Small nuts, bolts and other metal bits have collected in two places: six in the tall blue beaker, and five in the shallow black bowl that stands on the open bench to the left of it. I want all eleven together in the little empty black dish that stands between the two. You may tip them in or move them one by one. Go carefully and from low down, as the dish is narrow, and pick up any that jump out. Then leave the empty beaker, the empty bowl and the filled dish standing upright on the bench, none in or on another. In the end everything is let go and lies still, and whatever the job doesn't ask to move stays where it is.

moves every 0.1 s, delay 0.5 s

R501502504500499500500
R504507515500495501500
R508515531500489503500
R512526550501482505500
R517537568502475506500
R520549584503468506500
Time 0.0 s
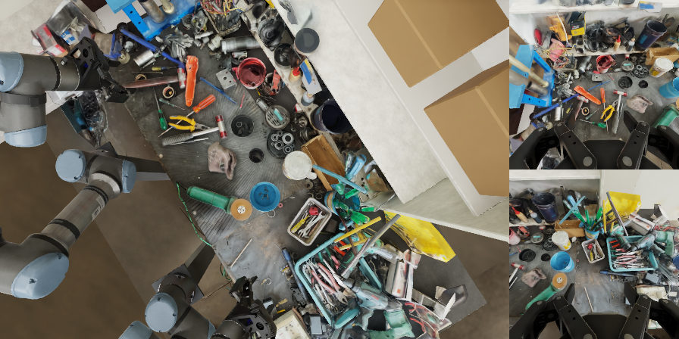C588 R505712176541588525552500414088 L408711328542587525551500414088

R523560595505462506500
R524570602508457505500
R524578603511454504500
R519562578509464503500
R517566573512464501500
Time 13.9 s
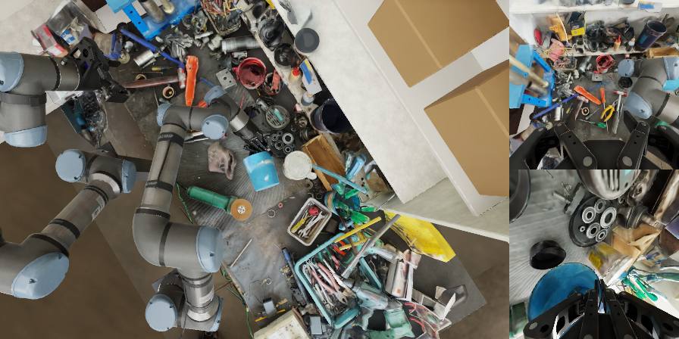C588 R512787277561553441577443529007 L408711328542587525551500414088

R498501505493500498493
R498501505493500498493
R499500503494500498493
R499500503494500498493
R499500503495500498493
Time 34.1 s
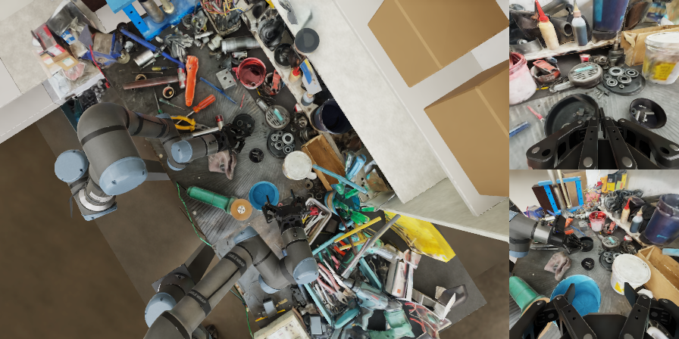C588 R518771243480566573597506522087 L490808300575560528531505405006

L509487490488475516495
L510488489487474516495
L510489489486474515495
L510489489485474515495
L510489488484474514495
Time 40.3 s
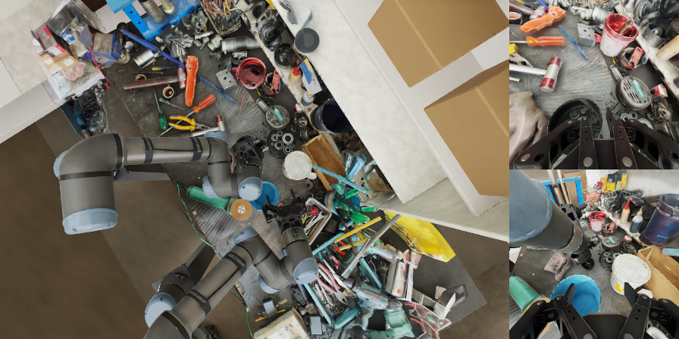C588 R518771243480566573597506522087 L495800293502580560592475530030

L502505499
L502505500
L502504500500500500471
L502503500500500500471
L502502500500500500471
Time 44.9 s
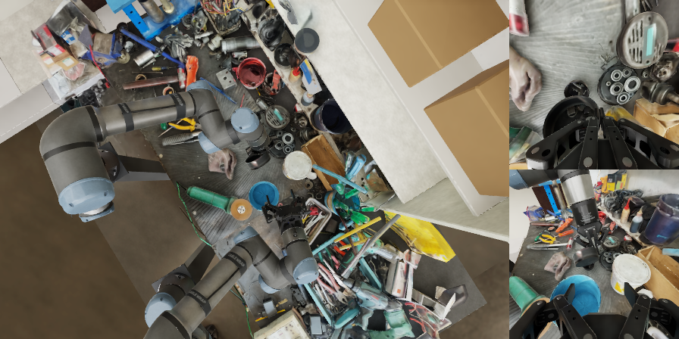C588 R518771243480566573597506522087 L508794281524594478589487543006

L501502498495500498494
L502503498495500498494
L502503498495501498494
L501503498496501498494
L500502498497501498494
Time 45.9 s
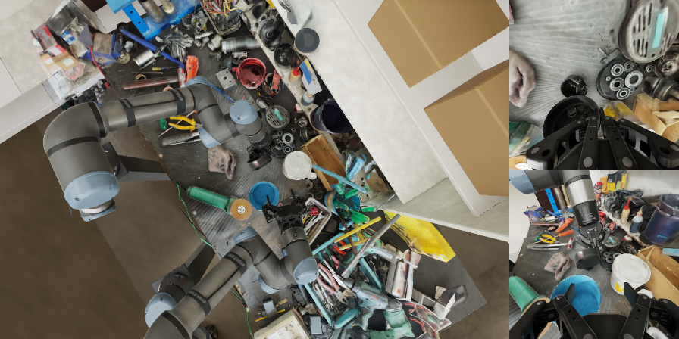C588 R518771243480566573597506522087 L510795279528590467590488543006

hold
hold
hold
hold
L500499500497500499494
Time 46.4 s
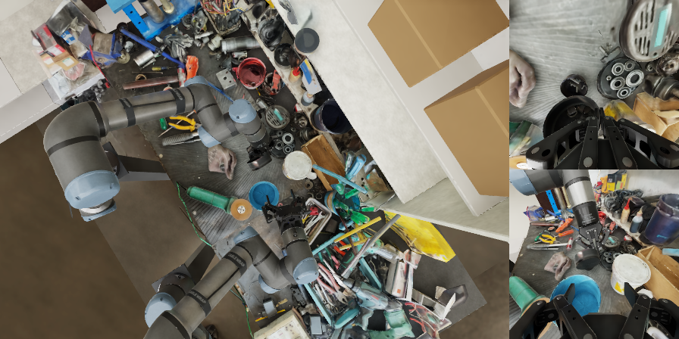C588 R518771243480566573597506522087 L510795279529589466590487543006

L500500500494500497494
L499501500491500495494
L498502500488500493494
L498503499486500492494
L498504499485500492494
L498504499484500492494
L498504500484500491494
L499504500484500491494
L499504501484500491494
L499504501484500491494
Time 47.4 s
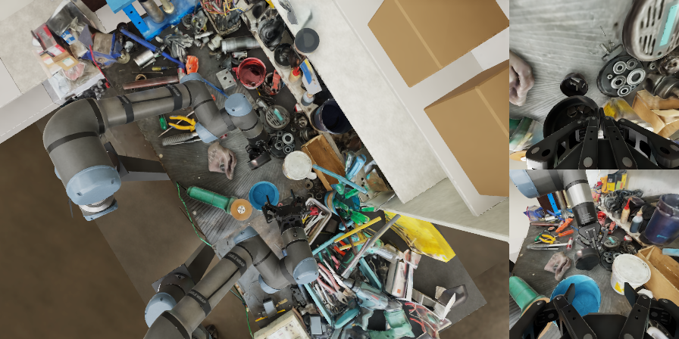C588 R518771243480566573597506522087 L510795279534584457589487544006

L499504502484500491494
L498504503485500491494
L498504503485500492494
L498503503488500494494
L498502503489500494494
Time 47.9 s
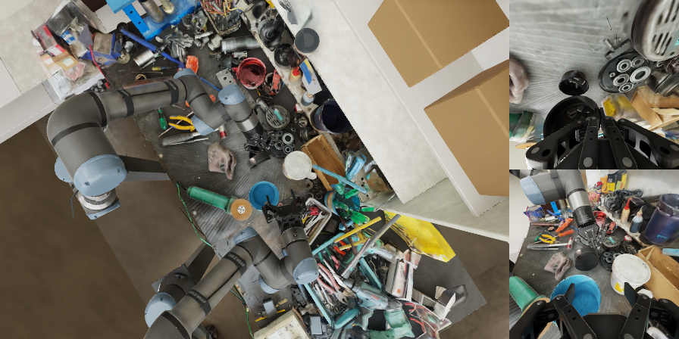C588 R518771243480566573597506522087 L509796279541573444588486546006

L498502503489499494494
L498502503490499495494
L498502503490500495494
L498502503491500495494
L498502502493500496494
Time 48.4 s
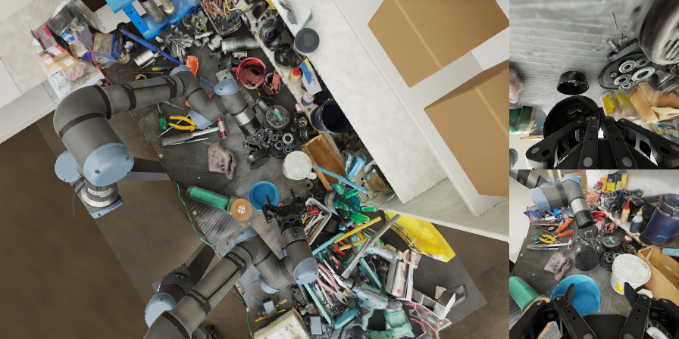C588 R518771243480566573597506522087 L509796280546560434587486548006

L498502502493500496494
L498502502493500496494
L498501502494500497494
L498501502493500497494
L498501502492500497494
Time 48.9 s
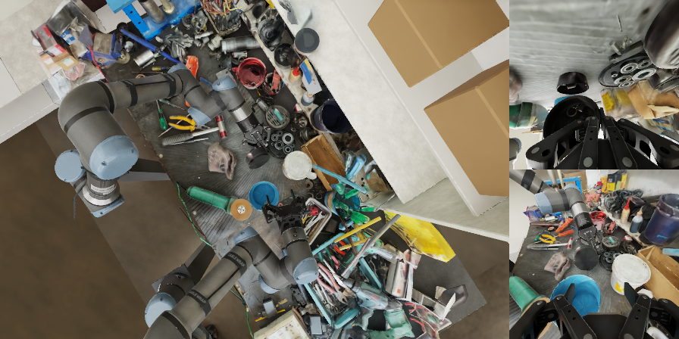C588 R518771243480566573597506522087 L508797281549550429586486550006

L499501502494500497494
L499500502493500497494
L499499503493500496494
L499499503492500496494
L499498503492500496494
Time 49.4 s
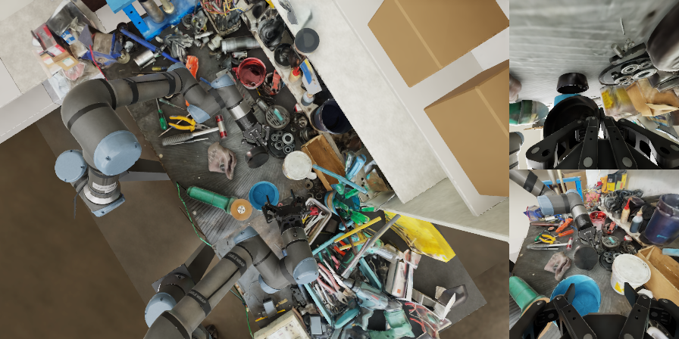C588 R518771243480566573597506522087 L508797281551543426585486551006

L499499503493500497494
L500500502495500498495
L500500502497500499494
hold
hold
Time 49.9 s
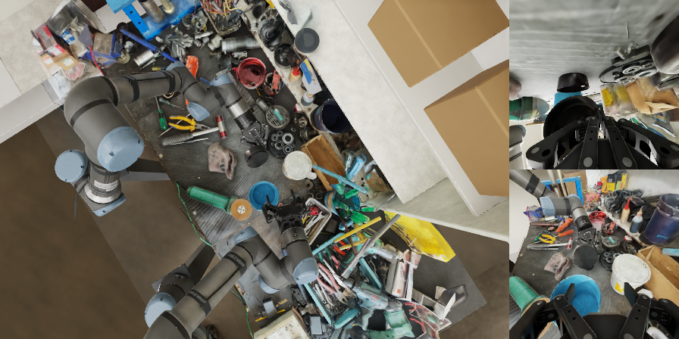C588 R518771243480566573597506522087 L507796282553536423585487551006

hold
hold
hold
hold
hold
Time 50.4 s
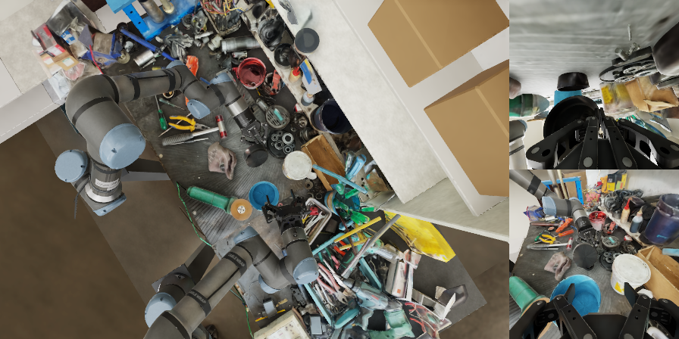C588 R518771243480566573597506522087 L507796282553531421584487552006

L499500500503502501494
L498500501506504503494
L496499502511509505494
L494497503516513507494
L492496504520517508494
L491496505523519509494
L490496506525520509494
L490496506526521509494
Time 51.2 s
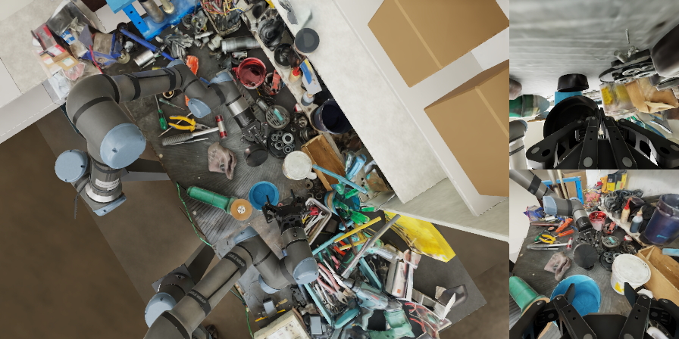C588 R518771243480566573597506522087 L507796283553532421585488552006

L490496507527521507494
L490496507527521506494
L490497508527521505494
L490497508527521504494
L490497508528522503494
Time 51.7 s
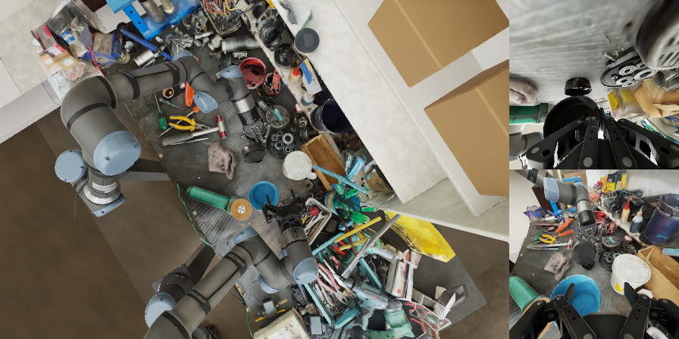C588 R518771243480566573597506522087 L505796284535552422593486533006

L491498508528522502495
L491499508528522500495
L491500508528521499494
L492501509528521498494
L492502509528521497494
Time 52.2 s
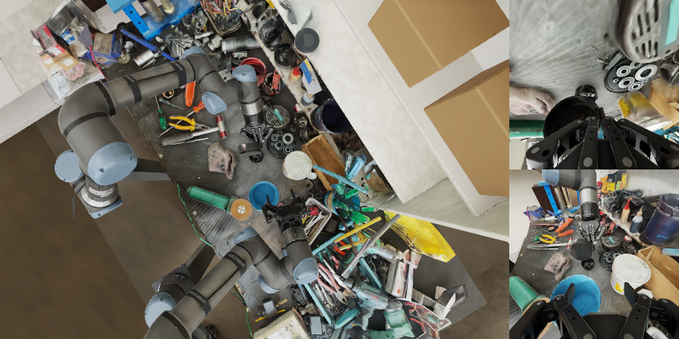C588 R518771243480566573597506522087 L502796287516574435599487508006

L492504509528521495494
L492505508527521494494
L492505508527521493495
L492505508527521492495
L492504508526521491494
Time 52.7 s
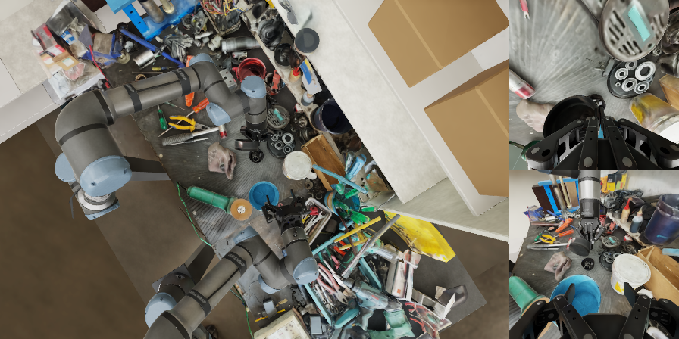C588 R518771243480566573597506522087 L499796289503590457598488482006

L492504508526521490494
L493504508526521489494
L493504508525521488494
L493504508525521486494
L493504508524521485495
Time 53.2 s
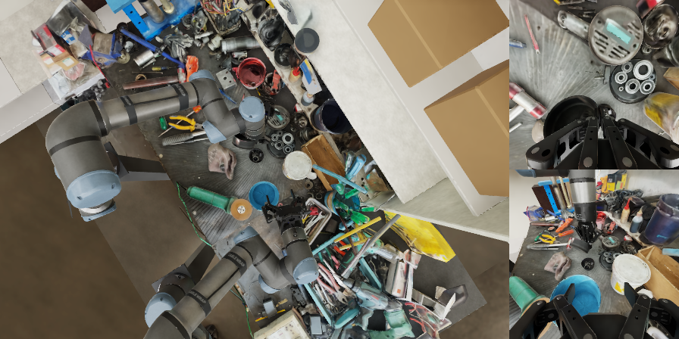C588 R518771243480566573597506522087 L497798292503599483590490458006

L492504507523521484495
L492504507523521483494
L492503507522521483494
L492503507521521482494
L492503506520521481494
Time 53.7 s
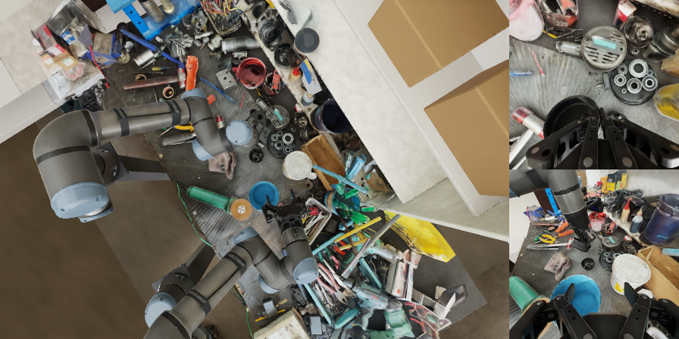C588 R518771243480566573597506522087 L495800294514599508578494438006

L492503506519521480494
L493504505515516485494
L494504504513515485494
L494504504512514486495
L495504503510513486494
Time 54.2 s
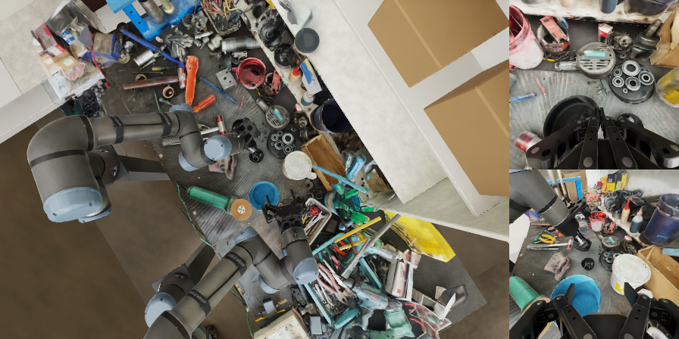C588 R518771243480566573597506522087 L493802297535590524561497421006

L495505503509512487495
L495505502507510489494
L496506502506509490494
L496505502505507492495
L497505501505507493494
